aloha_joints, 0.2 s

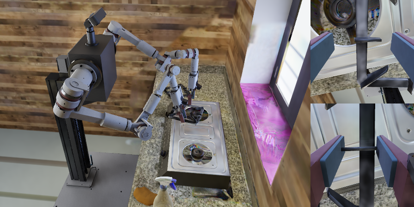R joints 151 -106 -119 -80 5 128 48, 505 -53 220, 30 -11 -95, -26 -97 3, 36. L joints -148 -96 146 -81 -48 115 -52, 546 93 248, 0 0 -100, -25 -97 0, 63. Camera 479 -1310 1176, -9 82 -56, 99 11 0
[-2.581, -1.668, 2.551, -1.410, -0.843, 2.009, -0.902, 0.80, 2.629, -1.843, -2.084, -1.395, 0.084, 2.227, 0.837, 0.46]

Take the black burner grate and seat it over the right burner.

[-2.586, -1.691, 2.517, -1.403, -0.836, 2.043, -0.890, 0.81, 2.631, -1.845, -2.080, -1.400, 0.085, 2.221, 0.840, 0.00]
